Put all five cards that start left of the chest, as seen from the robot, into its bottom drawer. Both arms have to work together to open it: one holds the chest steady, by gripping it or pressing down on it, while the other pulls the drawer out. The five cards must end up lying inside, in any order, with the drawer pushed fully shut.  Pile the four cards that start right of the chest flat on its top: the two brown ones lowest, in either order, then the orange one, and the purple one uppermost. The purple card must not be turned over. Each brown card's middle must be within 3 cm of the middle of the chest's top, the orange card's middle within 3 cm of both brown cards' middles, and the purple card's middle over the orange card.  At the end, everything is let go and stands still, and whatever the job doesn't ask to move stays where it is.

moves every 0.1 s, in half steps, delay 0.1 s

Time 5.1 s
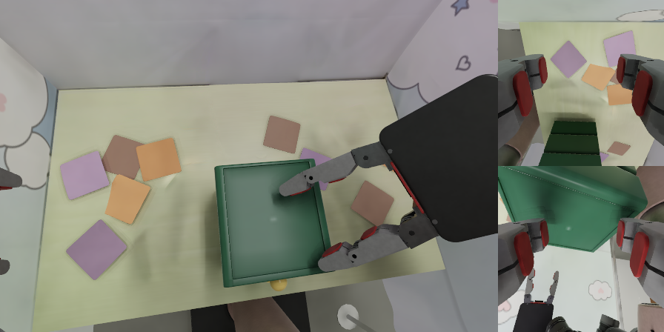C573 R535591253441575472543500410106e614560250 L420598253500600498492502600106e451541235

R500508500
R500508500e516504504
R500508500e518504504
R502510500
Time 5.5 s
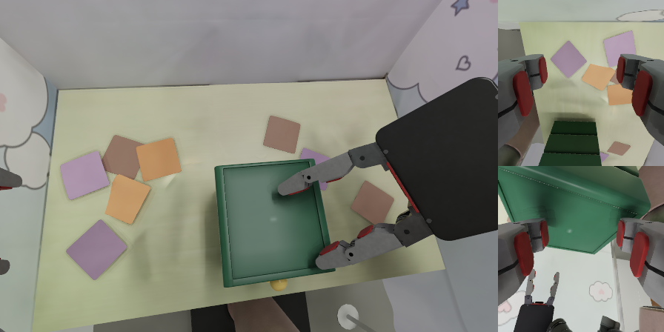C573 R535593254440575472542500409106e615561250 L420598253500600498492502600106e451541235

R500508500
R500506500
R500504500
R500504500
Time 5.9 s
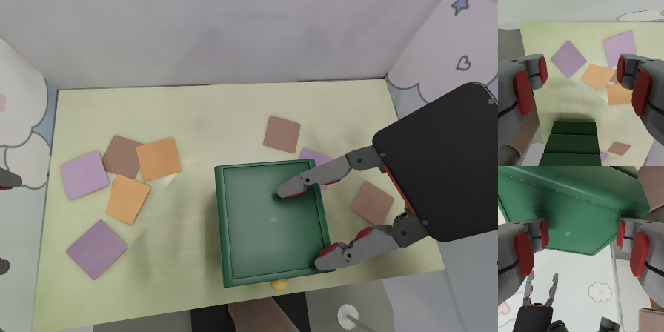C573 R534594253441575471543500410106e616562250 L420598253500600498492502600106e451541235

hold
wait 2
R502502498
R502502498
hold
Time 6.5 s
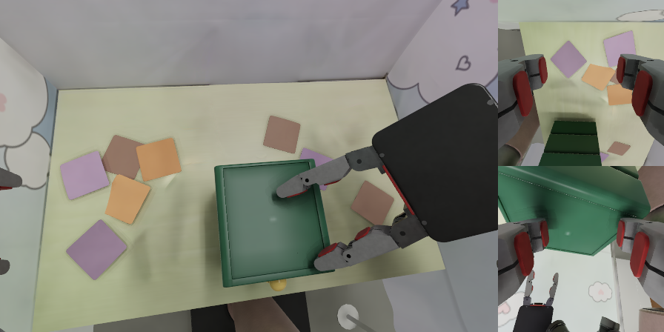C573 R534594253440575472543500410106e617563250 L420598253500600498492502600106e451541235

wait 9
R500502500
hold
hold
hold
L500502498498502500500e500500500
L503510490494506497500e500502500
L506518481490512495500e500504498
L511528471485520492500e502506496
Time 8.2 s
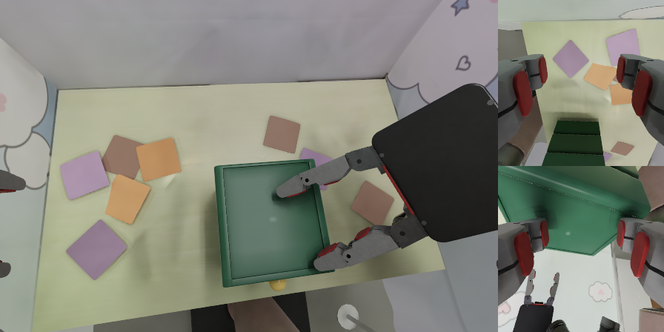C573 R534594253440575472543500410106e617563250 L420599251501600495495505600106e451541235

L516536462481526488500e502506496
L521540452478532483500e502508496
L530544445476538479500e503510494
L537548440475542475500e503510494
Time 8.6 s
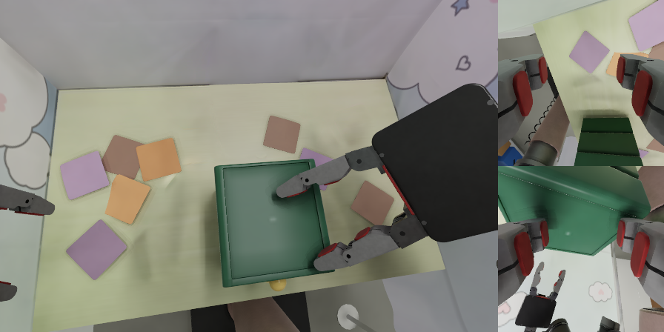C573 R534594253440575472543500410106e617563250 L424607243508598479519519596106e452542234

L543548436475546469500e503510494
L552546431476550463500e505510494
L560544428478552457500e507508493
L568540429481554452500e507508493
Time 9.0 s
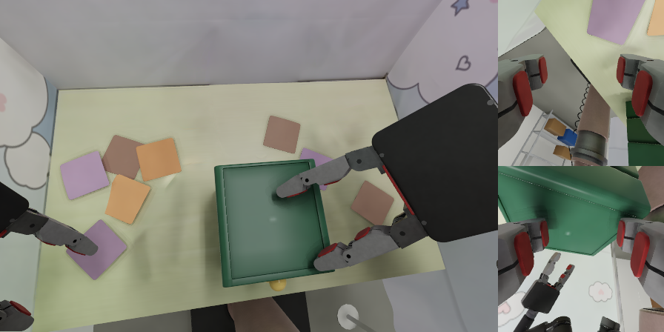C573 R534594253440575472543500410106e617563250 L434617229520588457558525578106e453545233

L574536430484552448500e507508493
L580530428486552442500e509508493
L584522433492552441500e509508493
L587516437497548439500e513506491
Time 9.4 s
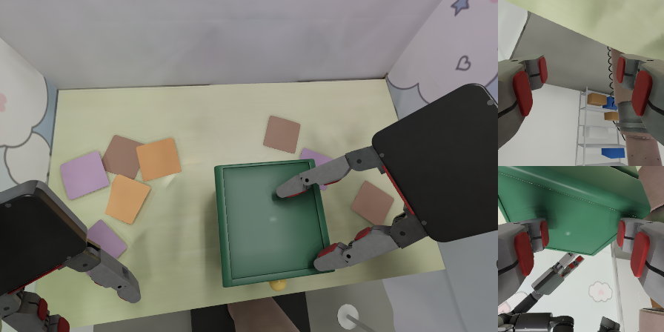C573 R534594253440575472543500410106e617563250 L450625214531572438589500545106e454546231

L589510441499544437500e509504495
L588504447501540438500e507504495
L586498453502536442500e507504495
L579494460506532446500e509502495
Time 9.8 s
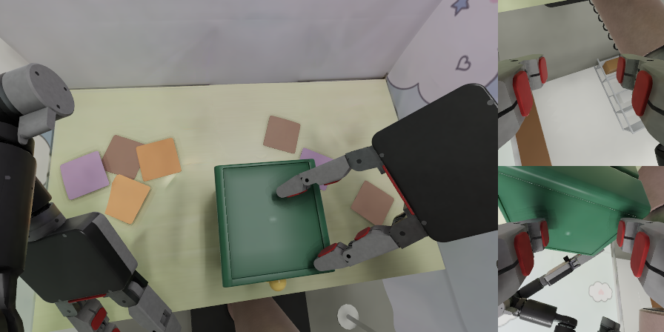C573 R534594253440575472543500410106e617563250 L469627202538556426589456513106e457547230

L572490468505528450500e506500497
R500500500 L563488473505522456500e504500498
L549490479506516464500e506500499
L536492486505512474500e504500498
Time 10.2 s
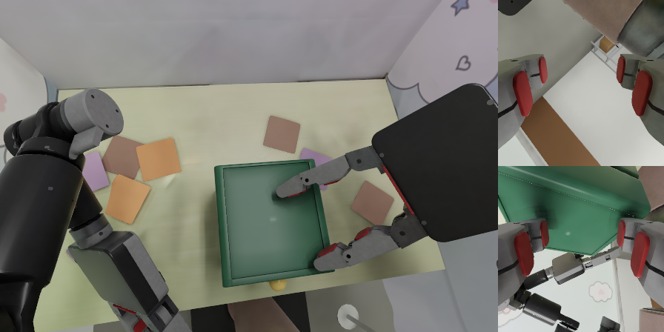C573 R534594253440575472543500409106e617563250 L483625195541545421569428495106e458548229

L521494492504506484500e502500498
L508498497501502494500e502500500
hold
hold
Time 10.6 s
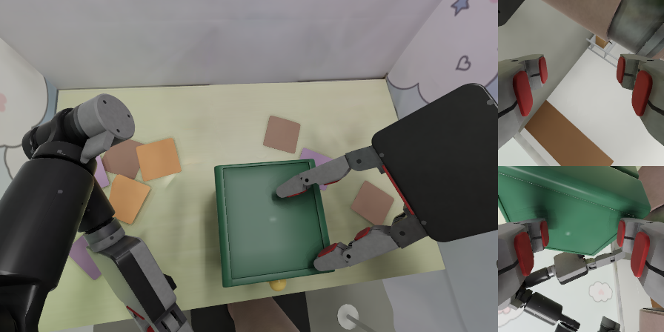C573 R534594253440575472543500409106e617563250 L487624194542542420561421491106e459548229

hold
hold
L504502502505502490460
L510504503510502483460
L515508506515502475481
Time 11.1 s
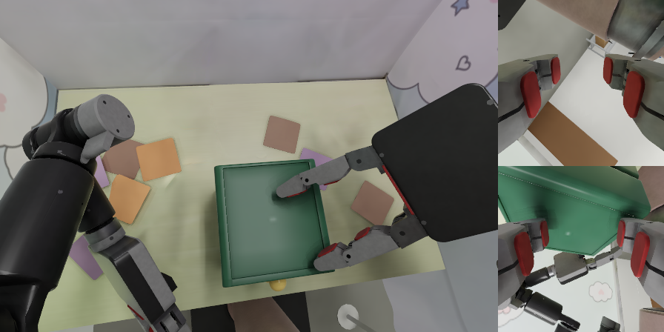C573 R534594253440575472543500409106e617563250 L488624194543542421557419488063e459548229

L519510508520504466489
L521510508524502462518
L525508509526500463500
L527508511526500465500
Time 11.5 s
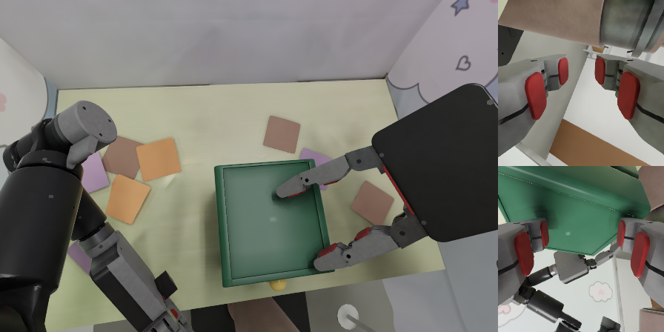C573 R534594253440575472543500409106e617563250 L492626196553543427534410472045e460549228

L527508513528500463506
L527508513530496465500
L527508513532492467500
L529506515531490471505
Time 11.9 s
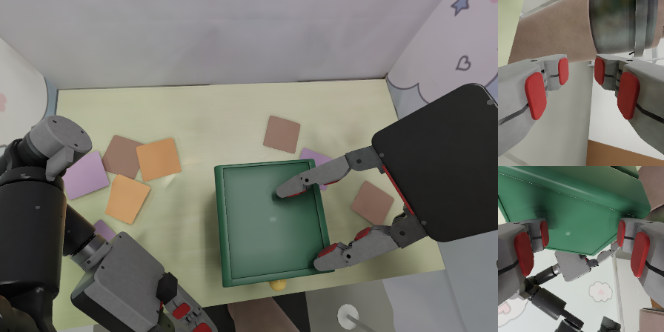C573 R534594253440575472543500409106e617563250 L498628199566542438510413452046e462550227

L530506517531488473500
L532506520533482475500
L532506522532474479500
L532506524528464487507
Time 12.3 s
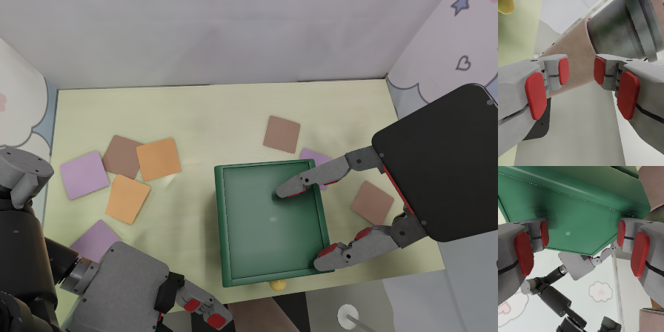C573 R534594253440575472543500409106e617563250 L504630203581541457500428431046e464552225

L531508528523456492500
L527508529510448497500e494506501
L521508530500442502500e487508505
L517508532490438503506
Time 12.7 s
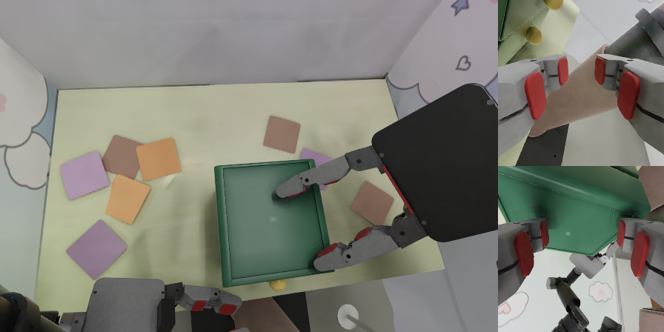C573 R534594253440575472543500409106e617563250 L511631209591541494523438425048e465554223

L509510529481438504500
L507510525475440503500
L508512523472442501506e477514508
L508514521466446496500e473510511
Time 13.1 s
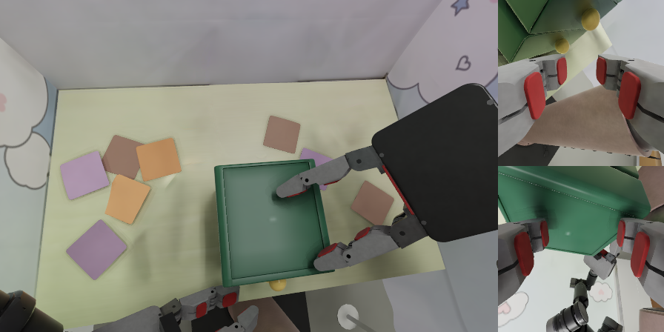C573 R534594253440575472543500409106e617563250 L513633215585545529553430453049e463557223

L510514523462446494500
L514516522466454496500
L518516520468460499507
L516512516480476502500
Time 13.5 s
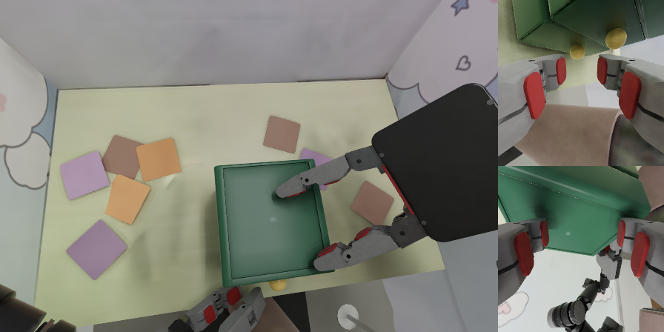C573 R534594253440575472543500409106e617563250 L516637219572553545561421495050e460558225

L515508512489492505500e487472523
L509504509496498504500e482484516
L501500506500498502505
hold
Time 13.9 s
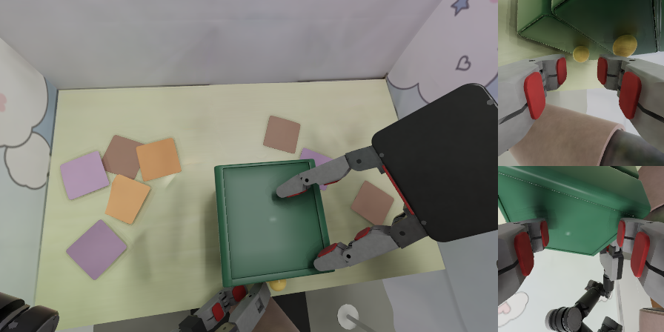C573 R534594253440575472543500409106e617563250 L518639221567559546563423507049e459554228

hold
L500500502500500500506
hold
hold
